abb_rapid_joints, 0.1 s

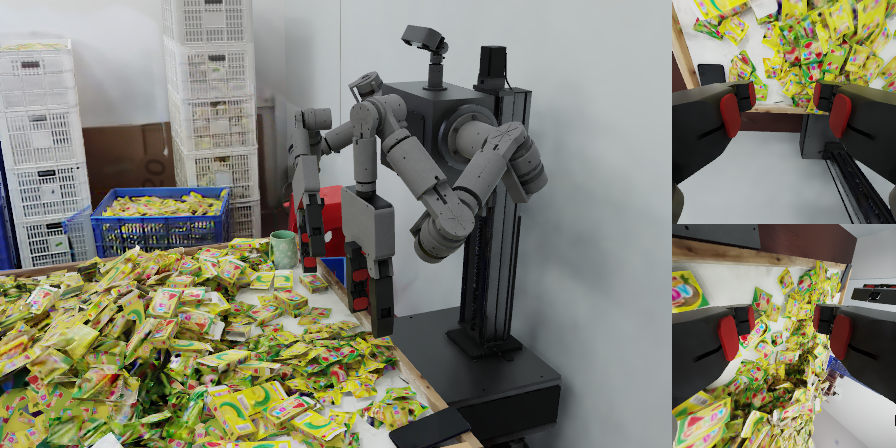R joints 151 -75 -126 -112 -105 -97 82, 365 24 143, 13 67 -73, 6 73 68, 106. L joints -147 -62 126 -112 -73 134 -66, 368 432 168, -4 1 -100, -2 -100 -1, 106. Camera 903 1675 883, -32 -88 -34, -94 34 0
T_ROB_R: MoveAbsJ [151.0,-75.4,-125.7,-112.0,-104.7,-97.1,82.3], vmax, fine, tool0;
T_ROB_R: g_MoveTo 106.0;
T_ROB_L: MoveAbsJ [-147.3,-62.0,126.1,-111.9,-73.1,133.6,-65.5], vmax, fine, tool0;
T_ROB_L: g_MoveTo 106.0;

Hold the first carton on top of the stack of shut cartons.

T_ROB_R: MoveAbsJ [151.4,-79.3,-128.6,-111.9,-107.7,-96.2,87.7], vmax, fine, tool0;
